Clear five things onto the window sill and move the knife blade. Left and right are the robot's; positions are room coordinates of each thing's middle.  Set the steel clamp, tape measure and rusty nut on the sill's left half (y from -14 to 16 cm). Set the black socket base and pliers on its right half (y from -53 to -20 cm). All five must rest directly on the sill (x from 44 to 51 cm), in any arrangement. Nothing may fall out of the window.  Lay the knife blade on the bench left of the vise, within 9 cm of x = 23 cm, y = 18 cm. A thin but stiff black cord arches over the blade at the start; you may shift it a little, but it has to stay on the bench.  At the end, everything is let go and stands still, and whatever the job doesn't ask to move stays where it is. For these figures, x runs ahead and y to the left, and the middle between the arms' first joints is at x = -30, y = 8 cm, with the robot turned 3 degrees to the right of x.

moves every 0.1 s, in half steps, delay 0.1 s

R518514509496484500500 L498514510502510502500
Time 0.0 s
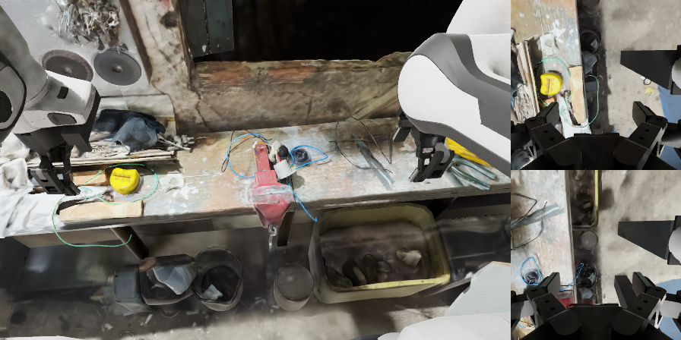C556 R571626343499600498507498400085e579541226 L421625335498600501504501400085e426542216

R533528520494468500500 L493528518502520504500
R549542528490454502495 L491542526504530506500
R558554537488450499495 L489556529504534508500
R560562541486446499492 L486562533502536508500
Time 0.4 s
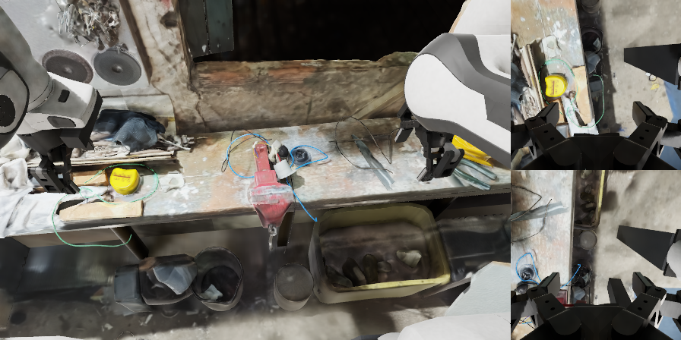C556 R576629344499600496525497403081e580539229 L420628338497600505493504400085e426541217

R558562545484446499500 L488564533502538508500
R556558545484444497494 L488562535502538508500
R556556545484444497500 L488562535502538508500
R556556545484444497495 L488560533502538508500
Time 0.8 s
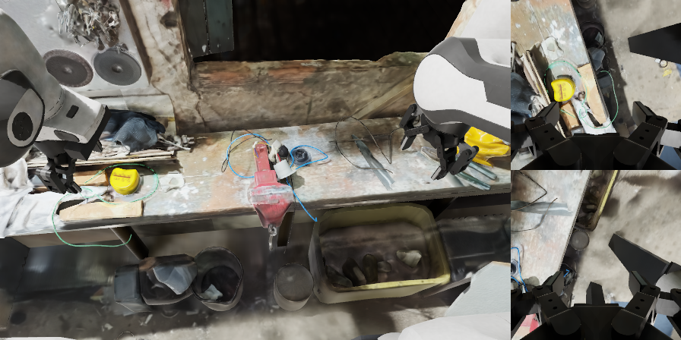C556 R585637349500600491551492414075e582536240 L419635342495600508476506403085e424539223

R558556545484444497500 L488560533502538510500
R558556545486446497495 L488560533502538510500
R560556545486446497500 L490560534502538508500
R560556545486444497494 L490562534502538508500
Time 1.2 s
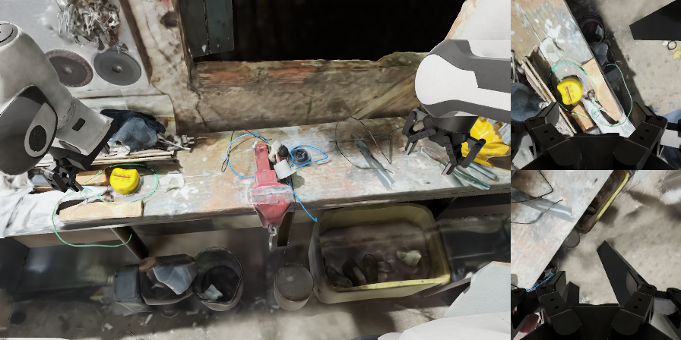C556 R592643353503599486570488430071e582534251 L417641346493599511461507408085e423537228

R560556543484444497500 L490562534504538508500
R560556545484444497494 L491562532504538508500
R562558545486444497500 L491562532502538508500
R562558545486444495495 L491562532502538508500
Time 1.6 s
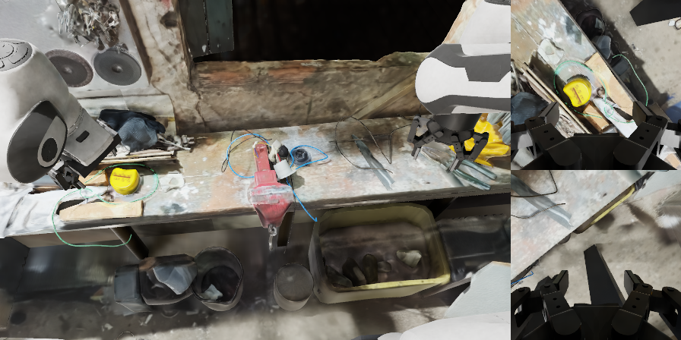C556 R600650358507598483587486453065e583534262 L416648351492599515445508417085e422535236

R564558543486444495500 L491560532502538508500
R562558541486444495495 L490562534504538508500
R564558541486444497500 L491562532504538508500
R564558541484444497494 L492562532504538510500
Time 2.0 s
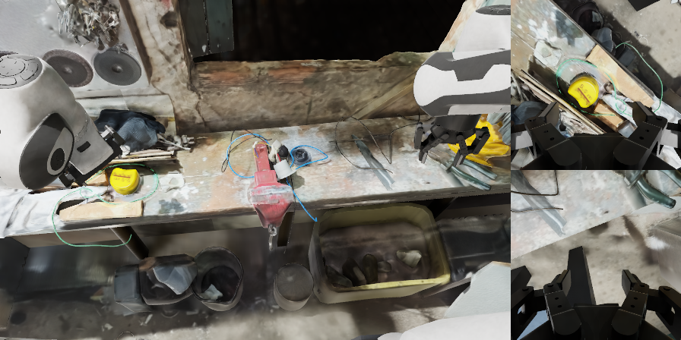C556 R609658364512597481597484483059e582535275 L414656356492598519429508430085e421534246

R568558541484444495500 L492564532502538510500
R568558543486444495494 L492562532502538508500
R570560541486444495500 L492562532502538508500
R572560539486444495495 L490562536502538508500
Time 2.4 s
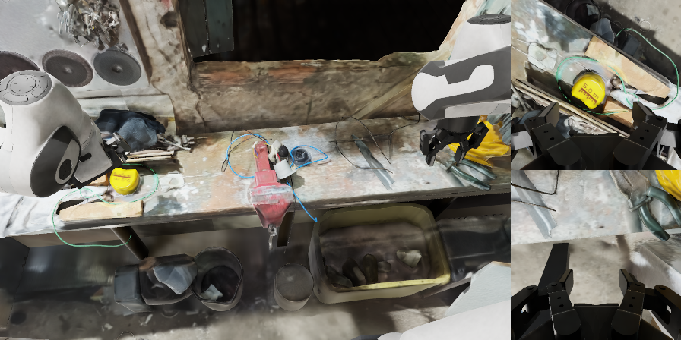C556 R616665369518596480598484512053e582537285 L413663360492597523417506444085e421533255

R572560539486446497500 L490560538504538510500
R572558539486446497495 L490560540504538510500
R572558539486446497500 L490562540504538510500
R555544529488460495500 L492548532502528506500
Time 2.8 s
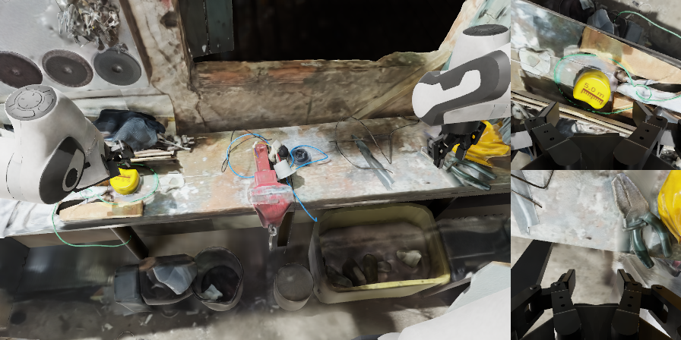C556 R625672374523595481591485539048e582541294 L411670364493596527408504460085e421534265

R551542526488464495500 L493546530500526506500
R545540526490464496500 L495540528500524506500
R543538526492464498500 L497538528502522504500
R535532520492474498500 L497532522502516502500
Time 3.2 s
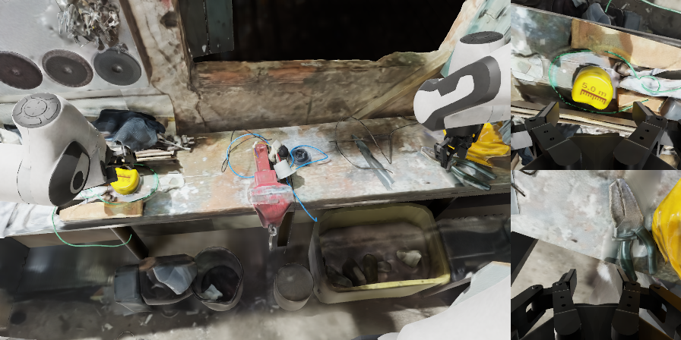C556 R630676376527594482584486553048e583544300 L410674367494596528404502471085e421536272

R533530518492478498494 L499530520502514502500
R529528517494480498494 L501528518502512502500
R527526517494480498495 L499526518502512502500
R527526515494482498500 L497526518500510502500
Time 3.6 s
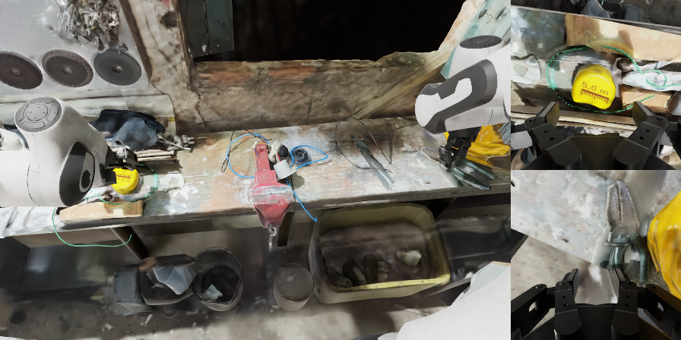C556 R634679379529594483577488563042e584546303 L410677369495595530402502478085e422537277

R527526513494482498500 L493526516500510504500
R527526513494482498500 L493526516500510504500
R525526513496482498500 L493526516502510502500
R522524511496486498500 L493524514502508502500
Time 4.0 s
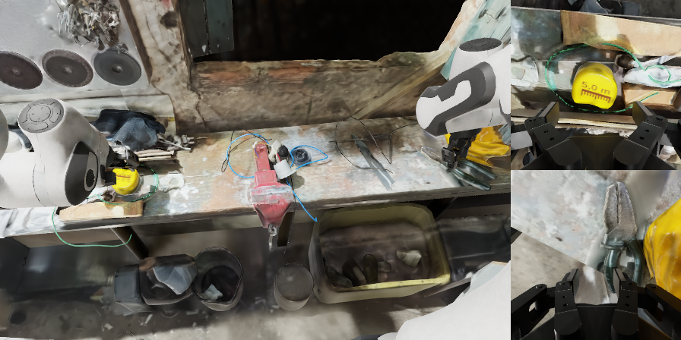C556 R636680380530594483572489568042e584547305 L410678370495595530402500483085e422538279

R518520509496492498500 L493520512
R514516507496494498500 L496518508
R512514507 L498514508
R512512507 L498512508
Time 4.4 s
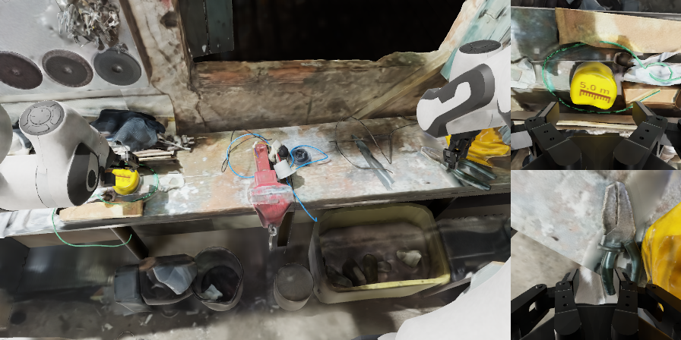C556 R637681380531594484571489570042e585548306 L410679371495595530401500484085e422538281

R512512505 L498512508
R512512503 L498512506
R508510502 L498510504
R504506502 L498506502
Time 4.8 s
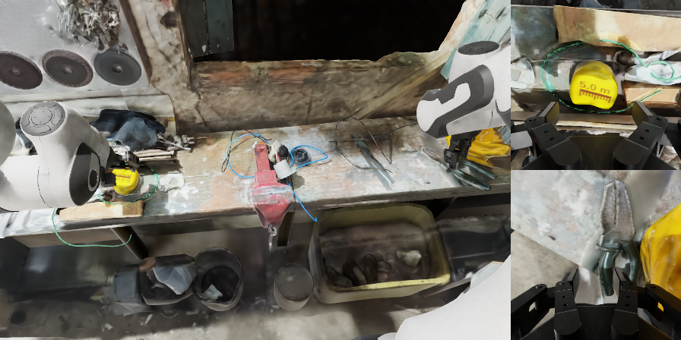C556 R638683381532593483569490571042e585549307 L409681372495595531401500485085e422539282

hold
hold
R498496500 L500496500
R498496498 L502496498
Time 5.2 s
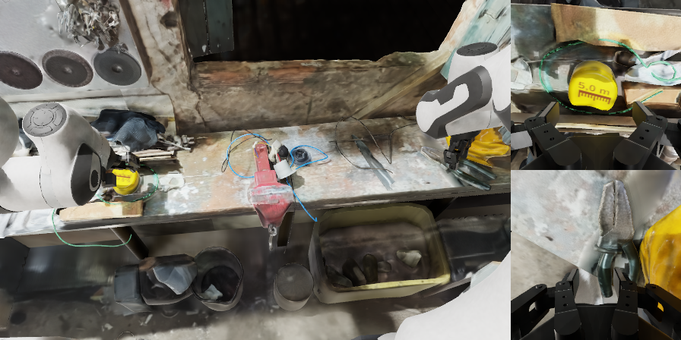C556 R638683381532593483569490571042e585549308 L409681372495595531401500485085e422539284

R498496498 L502496498
R498496498
R498496498
R498496498
R498496498
R498496498
R520504499 L502510506500504500500
R540512502500504500500 L503524514500508500500
R550524500 L503536520500508500500
R554538499 L497548522
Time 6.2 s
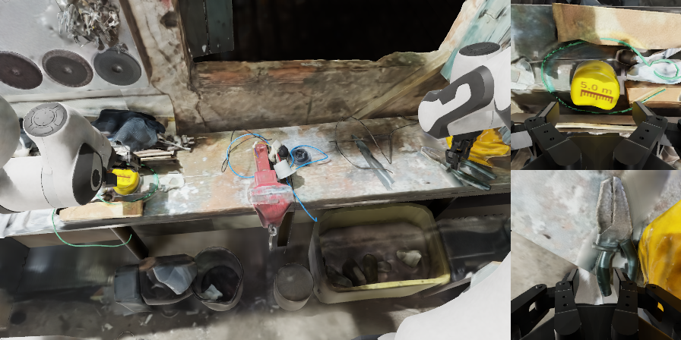C556 R641683381532593483570489571042e586550309 L410682373496595531401500488085e421540285

R544552498 L495552522
R532560500 L495552522
R520550503 L495540518
R514544505 L495534516
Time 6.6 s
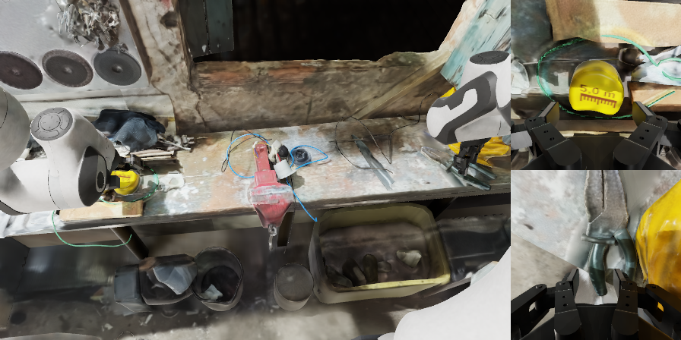C556 R646688379531593483570489570042e589552311 L410687374496595531401500489085e421542290

R512536507 L495530514
R512528507 L495524512
R512526505 L495524512
R514526503 L495524512
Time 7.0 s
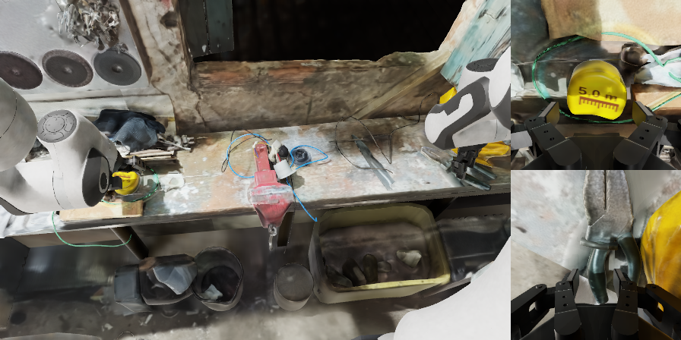C556 R647692379532593483570490571042e589554313 L410689375496595531401500489085e420544293

R514526503 L495524512
R510524502 L496522504
R506520500 L498518496
R504516500 L498514494
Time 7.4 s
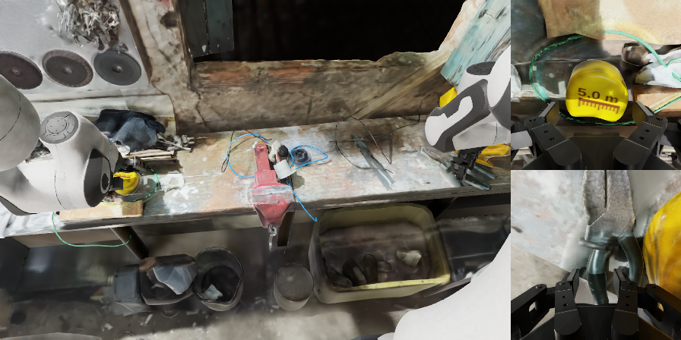C556 R648694379531593482570490571042e590555314 L410691376496595531401500489085e420545295

R504512502 L498512494
R504512502 L498512494
R504512502 L498512494
R504512502 L498512494
R504512502 L498512494
R504512502 L498510496
R504508502 L498508498
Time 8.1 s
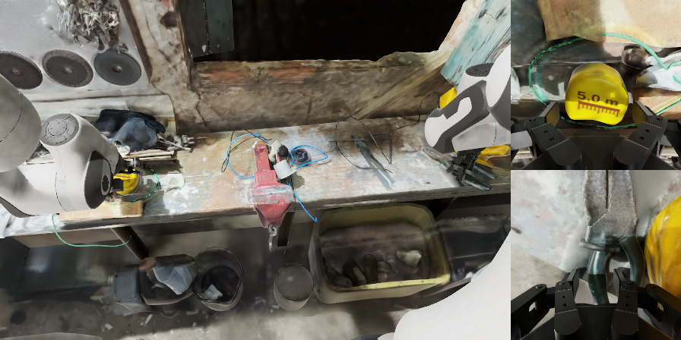C556 R648694379531593482570490571042e590555315 L410692375496595531401500488085e420545295

R506504502 L500504500
R504502502
hold
hold
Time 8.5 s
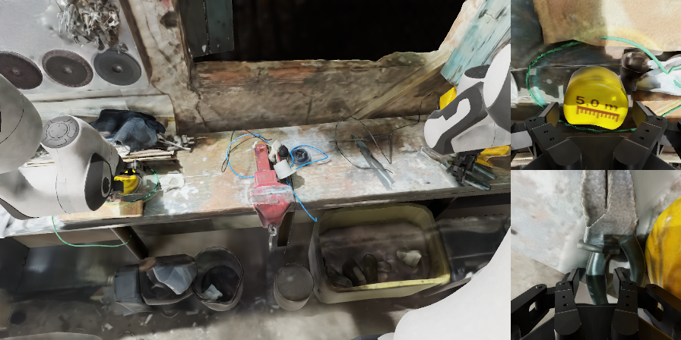C556 R648695379532593482570490571042e590556315 L410693375496595531401500489085e420546296

hold
hold
R500498500502502500460 L500498502500500500460
R498498500502502500460 L500498502500500500460
R498498500502502500460 L500498502500500500460
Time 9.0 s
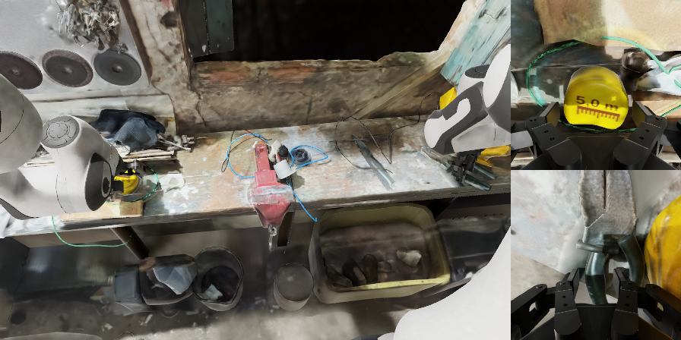C556 R649695379532593483570489570027e590556316 L410693375496595531401500489070e420546296

R498500498500500500473 L500498502500500500460
R498500498500500500474 L500498500500500500460
R498500498500500500474 L500498500500500500460
hold
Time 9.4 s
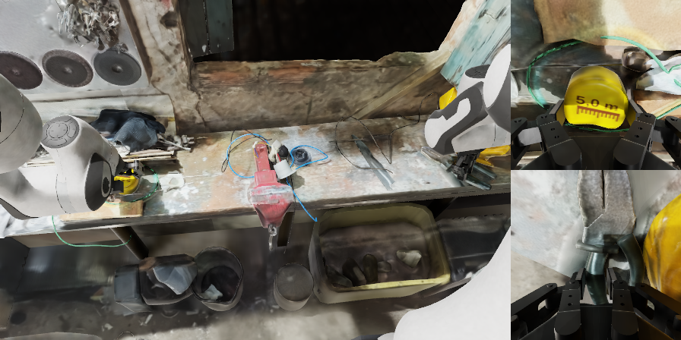C556 R649695379532593483570489570026e590556315 L410693375496595531401500489069e420546296

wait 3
R492490492 L504488494
R489478485 L509480488
R469474479 L517468481
R451470472 L523456471
R433462467 L530442465
R426452462 L530430461
R436428465 L530418463
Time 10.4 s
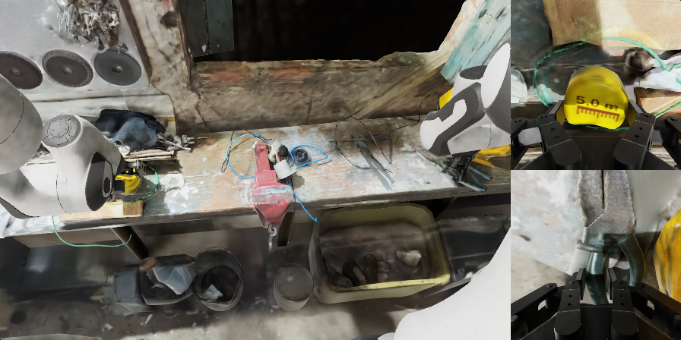C556 R642695377531593482571489569026e588554313 L412689374496595531400499491069e422543292

R449406468 L532412467
R471388471 L533408472
R485378475 L535408476
R493376476 L535410478
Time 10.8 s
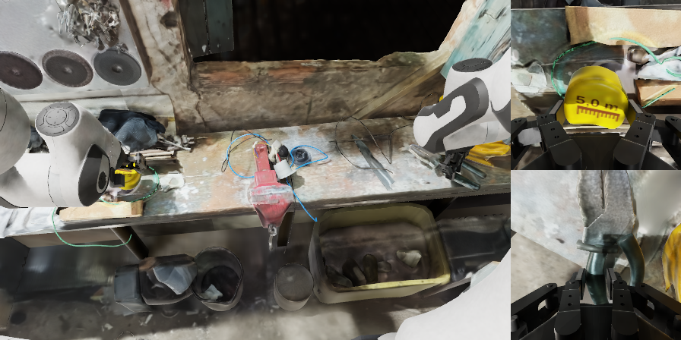C556 R636685376531594483572489569026e585548306 L416678372496595531400498490069e424538281

R497378478 L533412480
R495408478 L525436479
R495438480498494500490 L517458479
R495462480496492500490 L513478479
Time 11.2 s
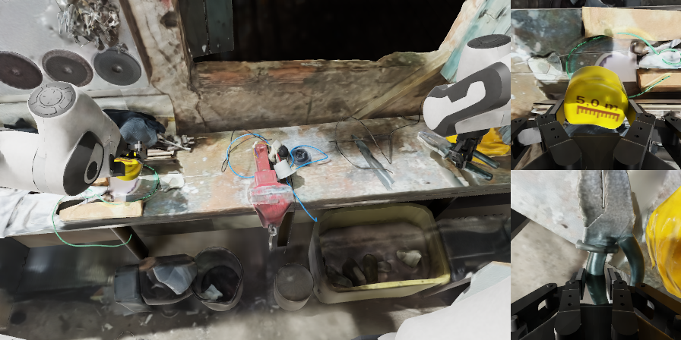C556 R636674375531594483573488568026e585543299 L419669373496595531401499490069e423535272

R497476480496492498490 L509492478
R497478482496492498490 L509494480
R499476484496492498490 L507492484
R499476488498494500490 L504488490
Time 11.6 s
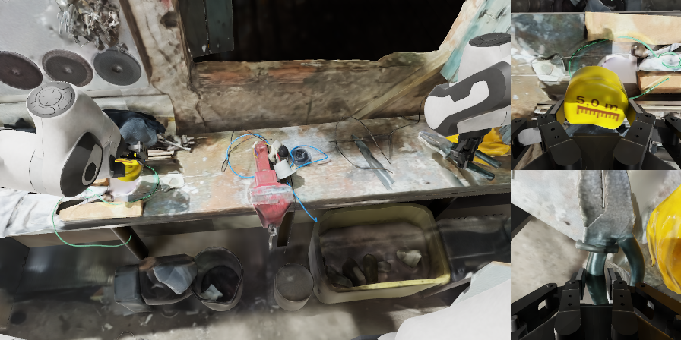C556 R636673374531593483572489569026e585542297 L420669370496595531401499489069e422535269

R498478490 L502488494
R498484494 L500492498
R498492496
hold
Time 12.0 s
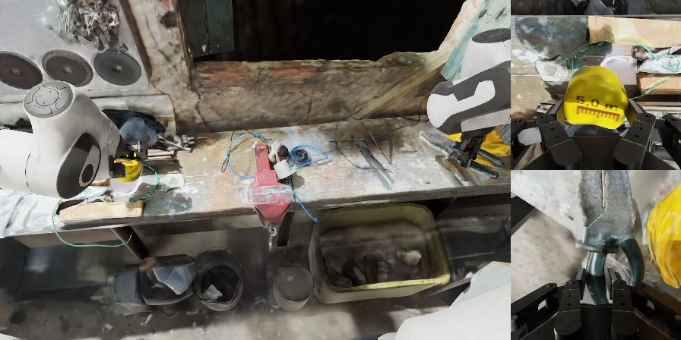C556 R635670373531593483570489570026e585541294 L420667370496595531401500488069e422534266

R500506500 L500504502
R502506502 L500504502
R502506504 L500504504
R504504506 L500504504
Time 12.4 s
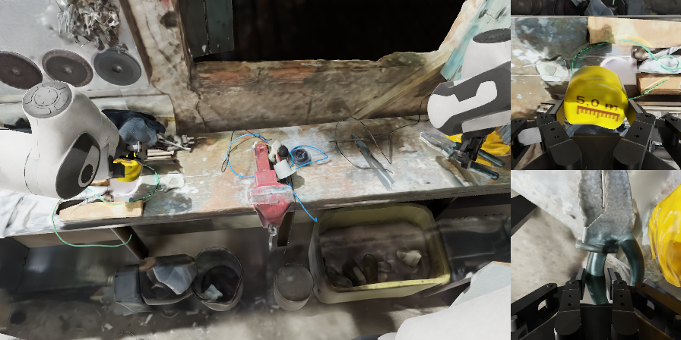C556 R635670372531594483570489570026e584541293 L420667369497595531401500489069e422534266

R504504506 L500504504
R504504506 L500504504
R504504506 L500504504
R504504506 L500504504
R489486522500496498490 L519500523
R476468535500490498490 L540494542
R464452548500486498490 L559488561
R457438554498484500490 L569488573
R453430554498482500490 L570490579
R454424550498482500490 L568494581
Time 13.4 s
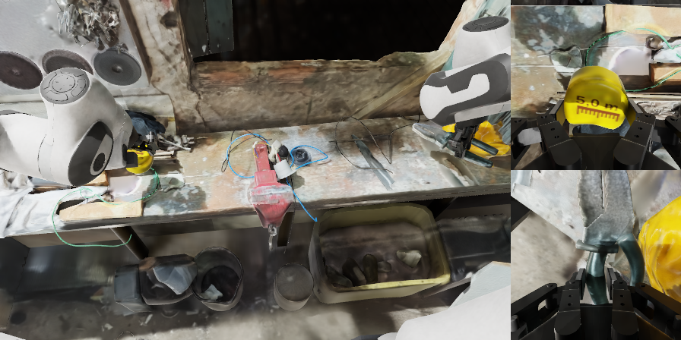C556 R630664380533593486564489576026e583540293 L430663377497595532401500489069e424535269

R452424548500484502490 L566496581
R452424544500484502490 L564496581
R450426544500484502490 L566494579
R450428544498484504490 L566494579
